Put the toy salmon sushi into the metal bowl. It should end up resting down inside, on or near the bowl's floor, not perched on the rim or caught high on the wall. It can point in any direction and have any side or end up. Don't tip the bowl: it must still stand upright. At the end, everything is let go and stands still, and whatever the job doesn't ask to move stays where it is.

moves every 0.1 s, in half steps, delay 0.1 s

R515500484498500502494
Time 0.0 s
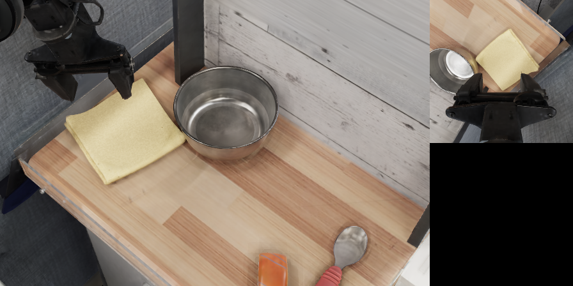C556 R472624351522597509403521511056

R531496471501502506494
R546498455500502508500
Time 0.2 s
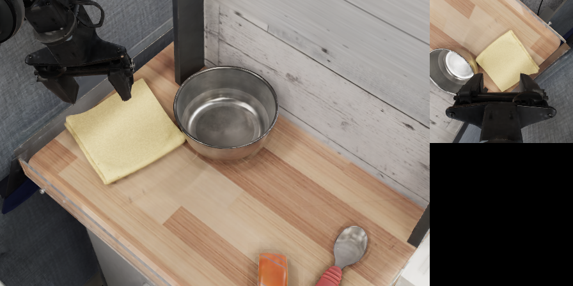C556 R473625350522597507403521508053

R555492451502506508500
R548490459504508507500
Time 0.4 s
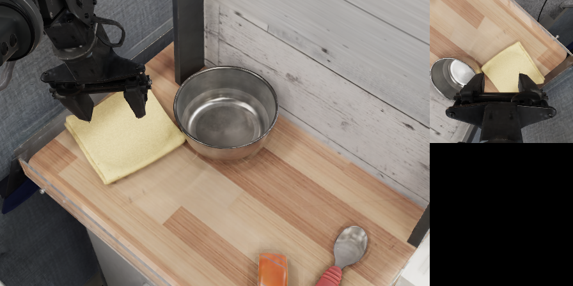C556 R477626345519598506402519506051

R548494457502508508500
R551496454502506508500
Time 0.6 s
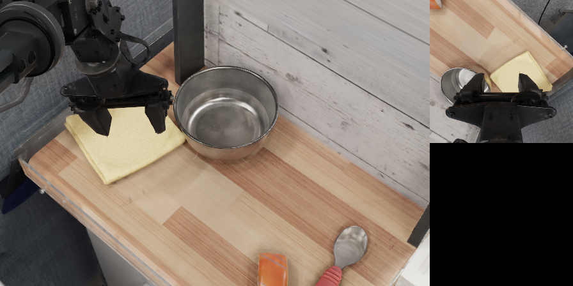C556 R482626340517598505402517505051

R555496451502508508500
R555498449502508508500
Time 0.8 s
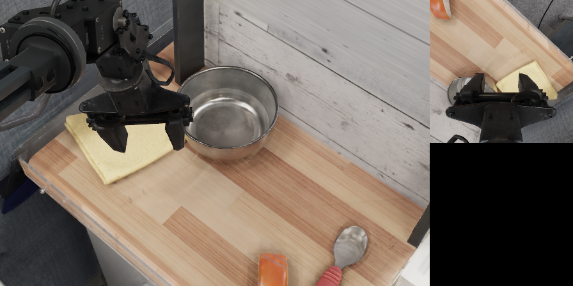C556 R487626336514599504401514504051

R556498447502508508500
R555500449500508508500
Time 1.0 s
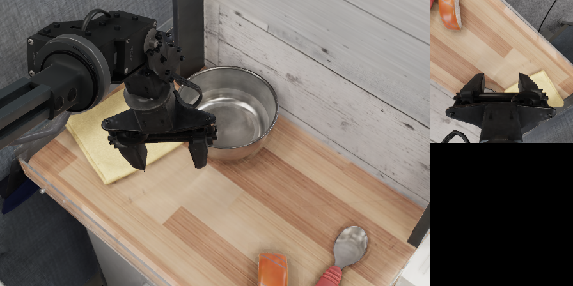C556 R492627331512599503401512503051

R555502449500508508500
R554506447500508508500
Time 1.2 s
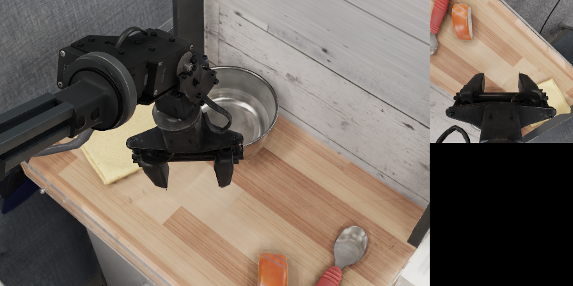C556 R497627326510599503401510502051

R552508446500510508500
R550514448498510509500
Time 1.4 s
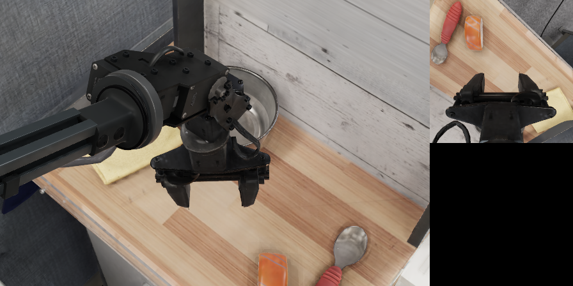C556 R503628321508600503400508502051

R547516453500508508500
R542518456498508509500
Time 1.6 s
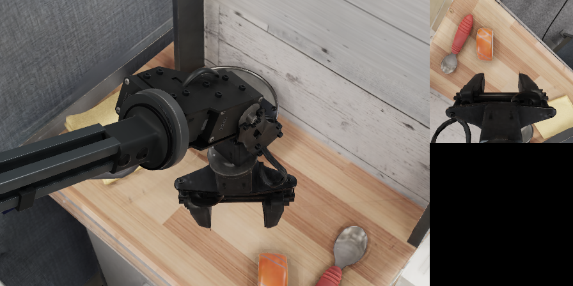C556 R507629316506600502400506501051

R527510474499510504500
R519514484501508504500
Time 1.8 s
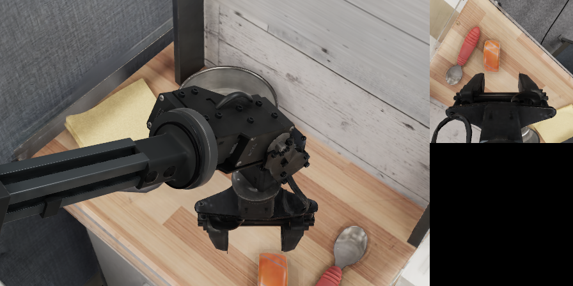C556 R511631312504600500400504502051

R518516488
R517518486501506504500
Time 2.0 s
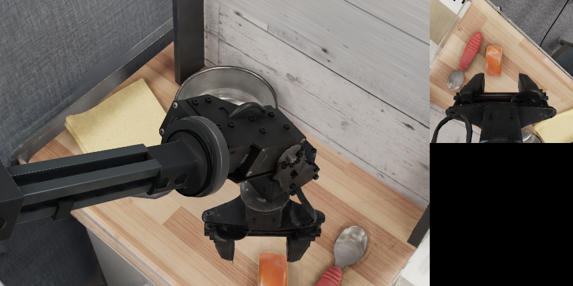C556 R512633311502600499400502502051

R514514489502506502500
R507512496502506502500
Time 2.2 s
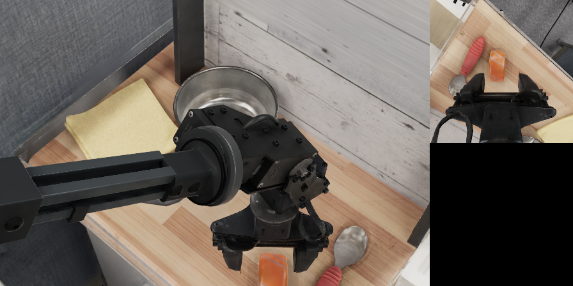C556 R513634309502600499400502502051

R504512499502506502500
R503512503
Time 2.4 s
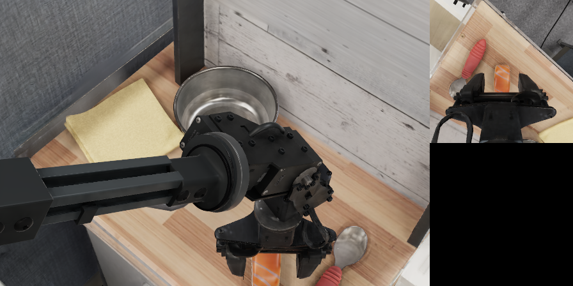C556 R514636309501600499400501502051

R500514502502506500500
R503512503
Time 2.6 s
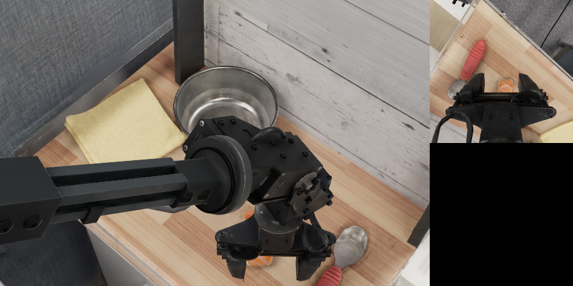C556 R514637309501600499400501502051

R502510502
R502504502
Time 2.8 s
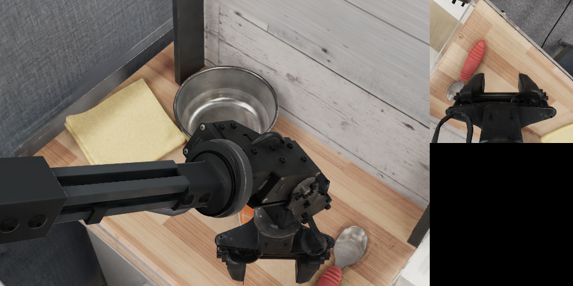C556 R514639309501600499400501502051

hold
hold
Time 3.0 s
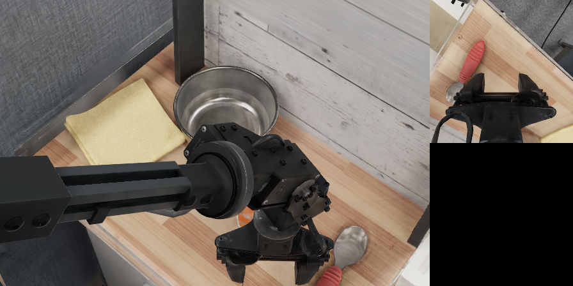C556 R514639309501600499400501502051

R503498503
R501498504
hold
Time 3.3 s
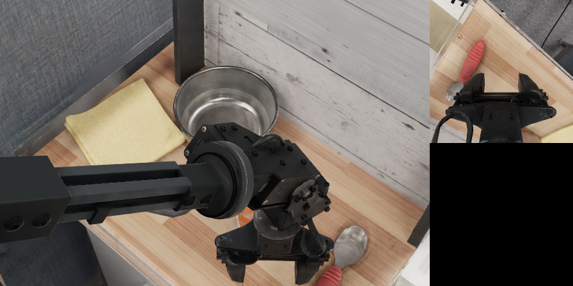C556 R514639309501600499400501503051

R498490517500500500506
R495482534500498500506
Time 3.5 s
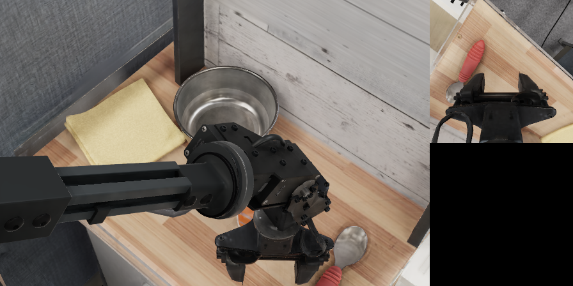C556 R514639309501600499400501503052

R489478554500496500500
R484474569500492500500
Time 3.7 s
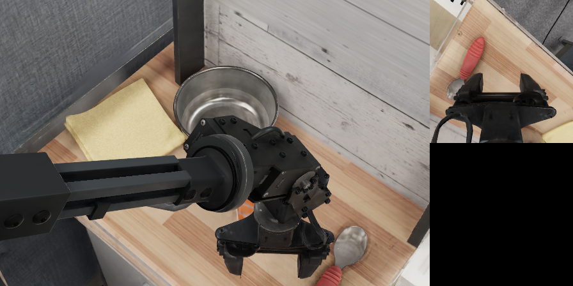C556 R514638311502600500400502504055

R486482550500492502500
R486486550500492502500
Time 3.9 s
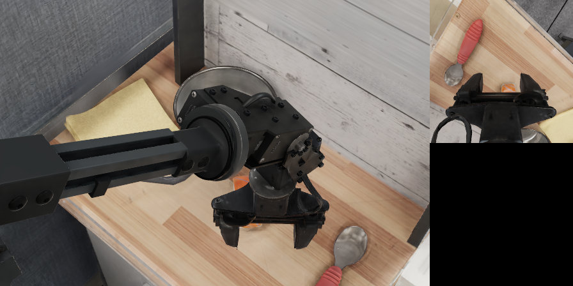C556 R513635317502600500400502502056

R485488552
R485490554500494500500
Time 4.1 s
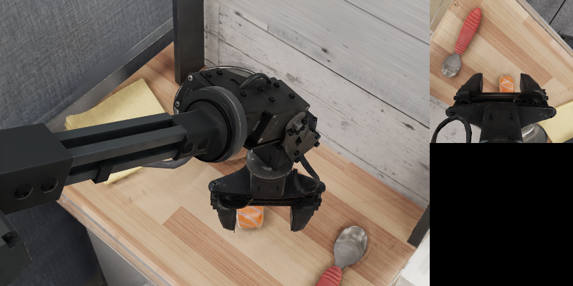C556 R512634321501600500400501501056

R485502544498494500500
R487510536
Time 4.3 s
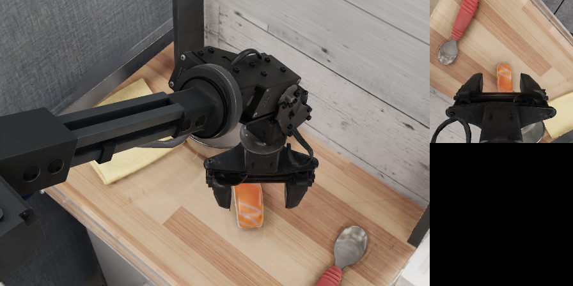C556 R511634326502600501400502499056

R489512527
R494506518
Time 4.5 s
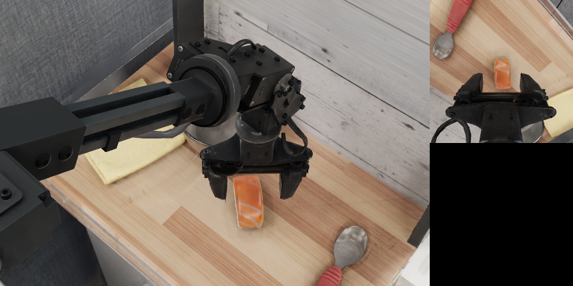C556 R510635329501600500400501499056

R496510509
R497512505
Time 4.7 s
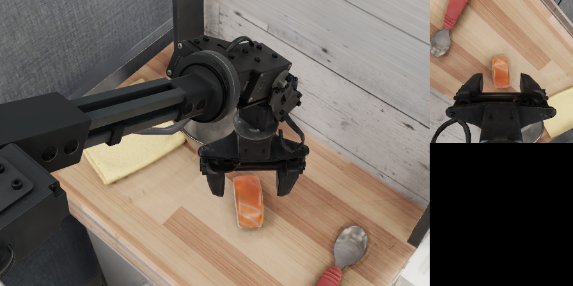C556 R510636330500600499400500498056

R497514505
R497514503
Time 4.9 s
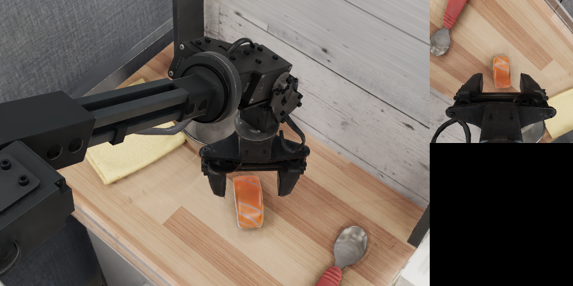C556 R510636330501600500400501498056

R497514505
R495514503
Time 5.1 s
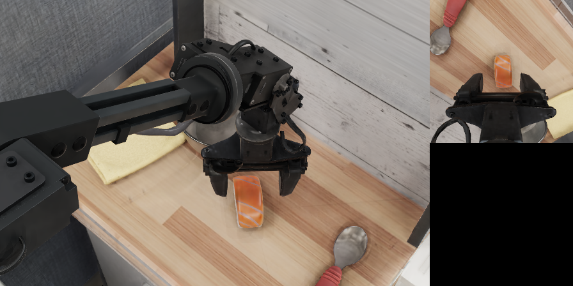C556 R511637331502600500400502498056

R494510501
R494504501
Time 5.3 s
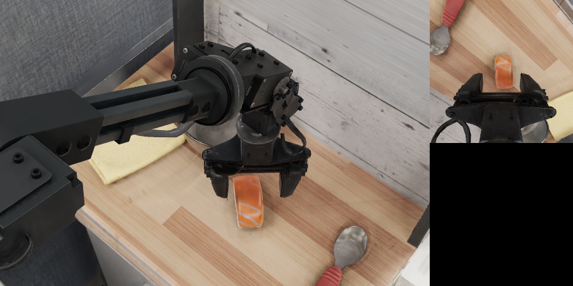C556 R511638331502600500400502498056

R495502503
R495502503
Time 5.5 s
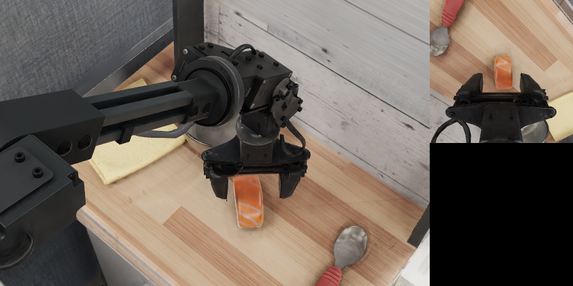C556 R511639331502600500400502498056

R495502503
R494500501
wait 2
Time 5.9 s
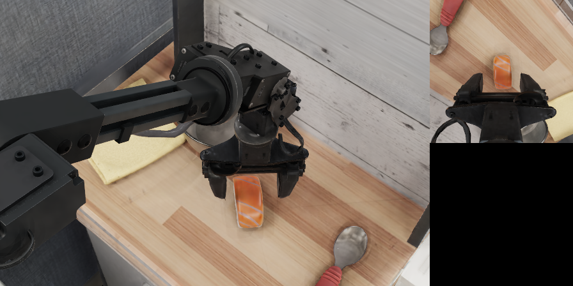C556 R510639331501600500400501498056

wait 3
R498508500500486500500
R495518503500474500500
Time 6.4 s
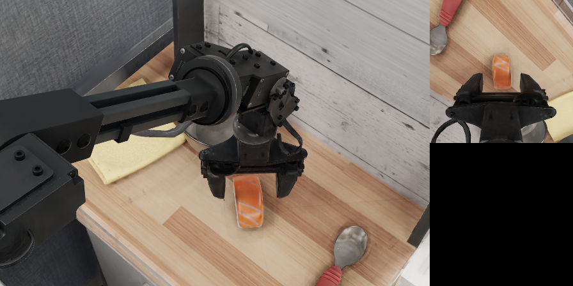C556 R510639331501600500400501498056

R495522503500480500500
R496522499500492500500
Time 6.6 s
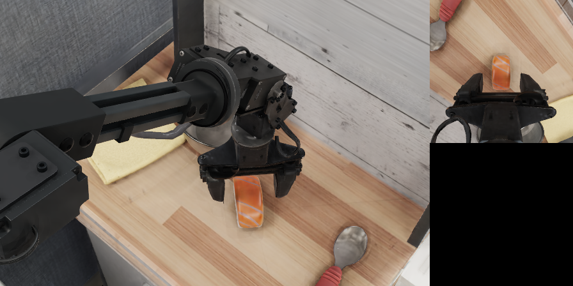C556 R510641332502600500400502491056

R500518500
R500516500
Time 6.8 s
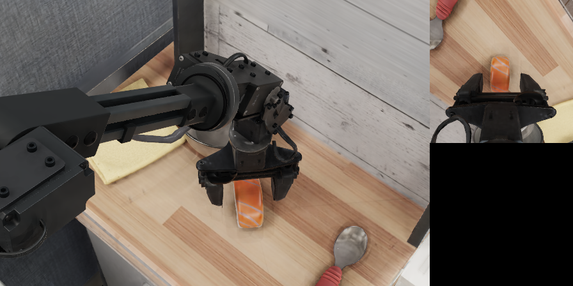C556 R509643332502600501401502490056

R500514498
R498516498
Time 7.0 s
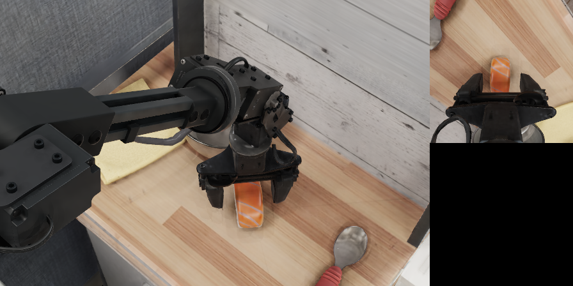C556 R509644332502600501401502490056

R500514500
R500508500498498502460
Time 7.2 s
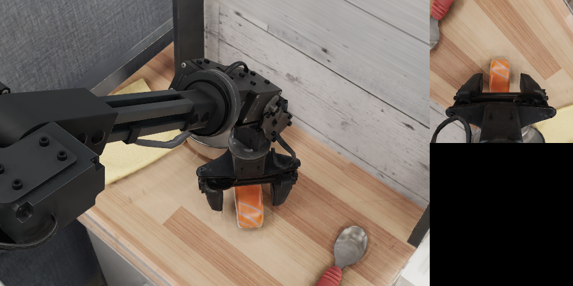C556 R509645332502600501401502490056

R500504500500498502460
R500502500500498500460
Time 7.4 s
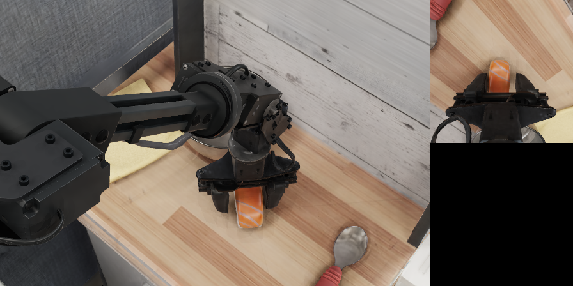C556 R509646332501600500401501490035

R502500500500498500473
R502500500500498500473
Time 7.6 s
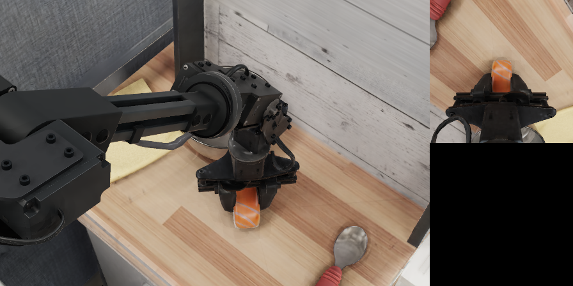C556 R509646332501600500401501490028

R502500500500498500473
hold
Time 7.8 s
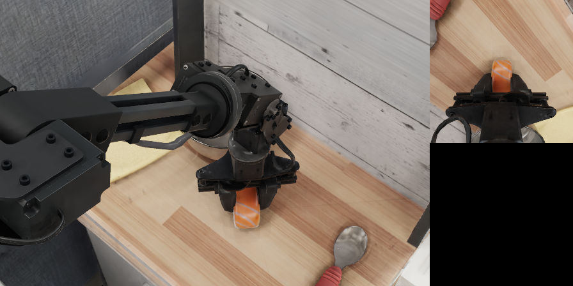C556 R509646332501600500401501489028

hold
hold
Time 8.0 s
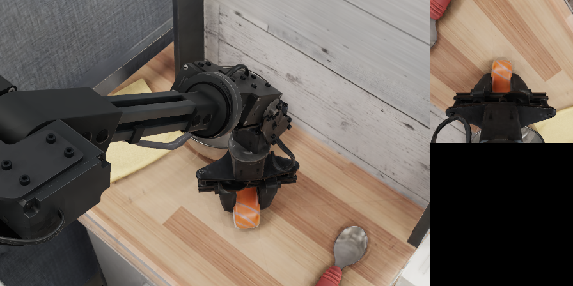C556 R509646332501600500401501489028

hold
R500480500
R500460500
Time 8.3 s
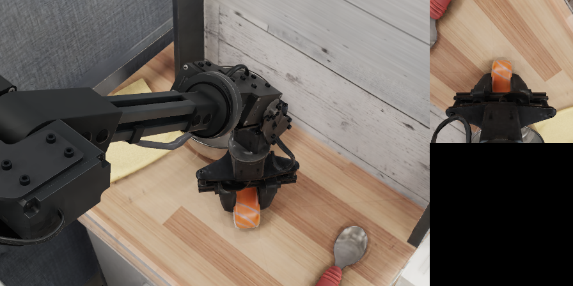C556 R509646332501600500401501489028

R500428500
R503406503
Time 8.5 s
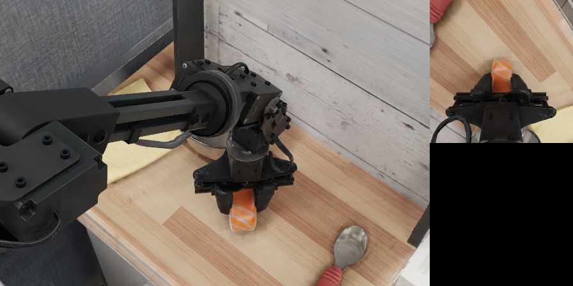C556 R508644331498600497401498488028

R499406533511502496490
R488416560516500499490
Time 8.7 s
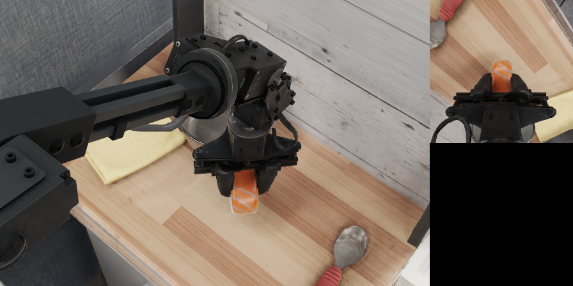C556 R508635332499600499401499488028

R479448574518500500490
R477474574516500499490
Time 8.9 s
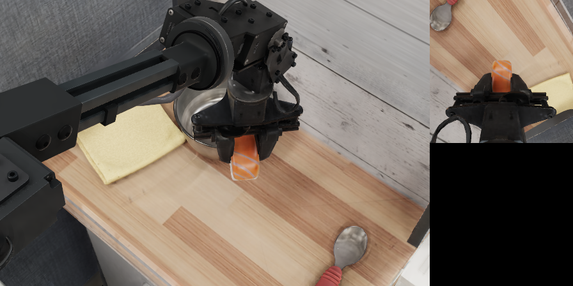C556 R508628338499600504401499487028

R479490564512500499490
R487494544508500500490
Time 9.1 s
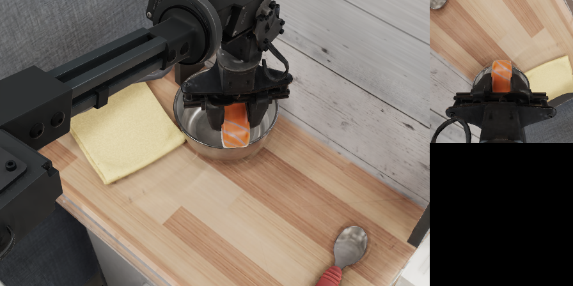C556 R505625344499600510401501487028

R490508529506500501490
R493518526
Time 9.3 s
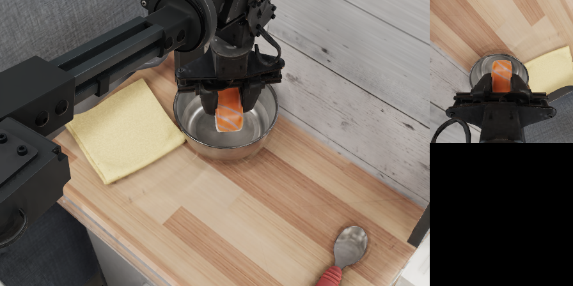C556 R504625348499599512401501486028

R493520524
R492516520504502499490
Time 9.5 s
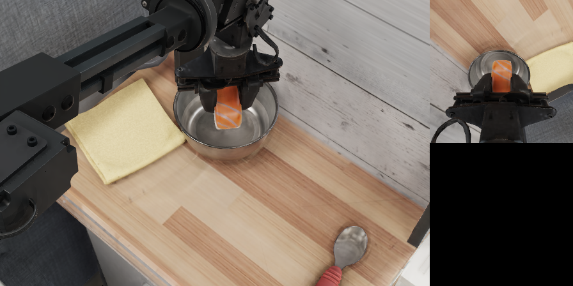C556 R504627350499599513401501486028

R494510518
R495508513
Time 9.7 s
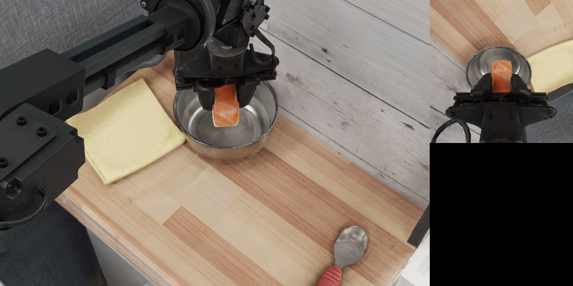C556 R503629352499599515401502486028

R495510513502500502490
R495510513
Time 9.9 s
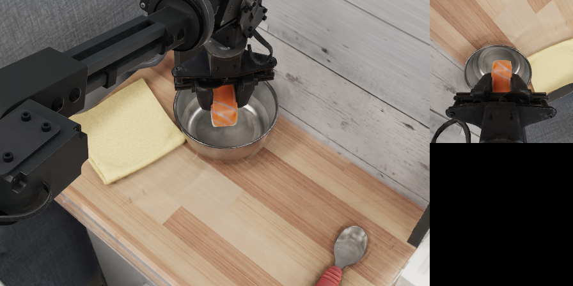C556 R503630353499599515401501487028

R495508513
R496504511
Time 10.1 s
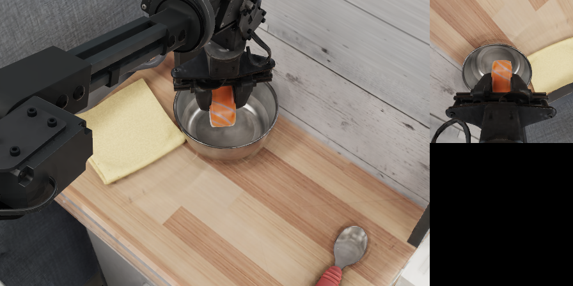C556 R503631354499599515401501487028

R498502509
R499498506
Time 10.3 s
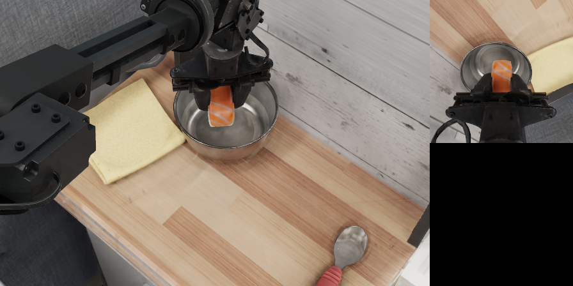C556 R502632354499599515401501486028

R499496504
R499494504
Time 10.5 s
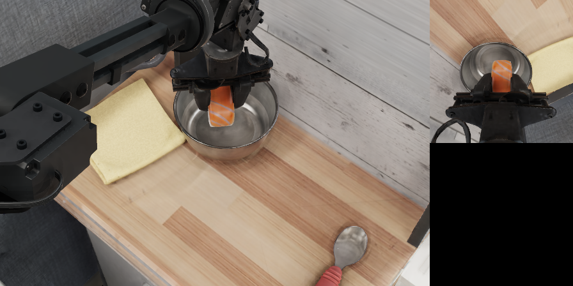C556 R502632355499599515401501486028

R499496504
hold
hold
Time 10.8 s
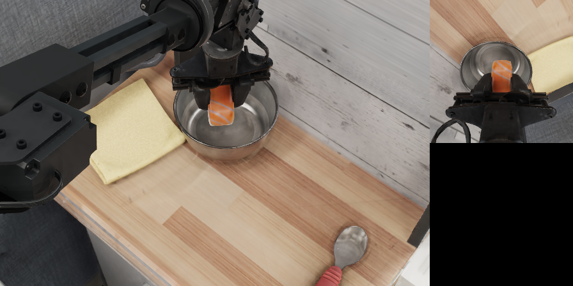C556 R502632355499599515401501486028

hold
hold
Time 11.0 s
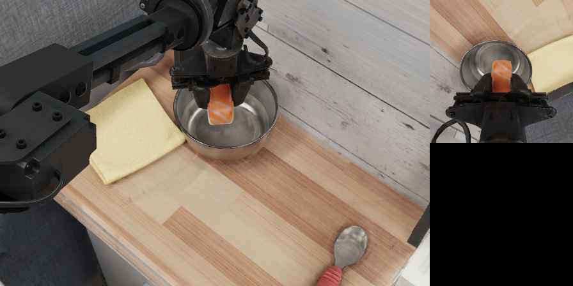C556 R502632355499599516401501486028

R502516500
R502532502
R502542498
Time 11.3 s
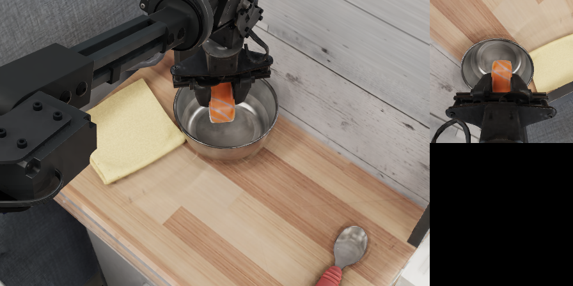C556 R503633356500598518401502487028

R500538498
R499532496
